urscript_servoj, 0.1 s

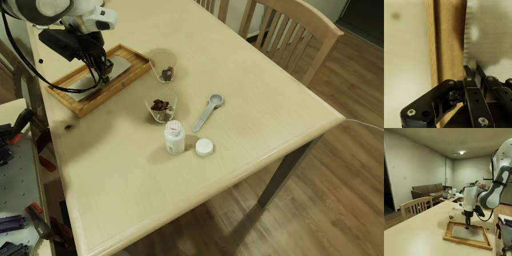R joints 22 11 4 -148 -2 159 9, 393 199 33, -1 -1 -100, -35 94 0, 9. Camera 354 -435 502, 30 53 -79, 86 -50 -1
servoj([0.3880, 0.2000, 0.0736, -2.5827, -0.0320, 2.7708, 0.1536])
rq_move(228)

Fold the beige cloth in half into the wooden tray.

servoj([0.3764, 0.1897, 0.0705, -2.5681, -0.0289, 2.7630, 0.1221])
rq_move(255)
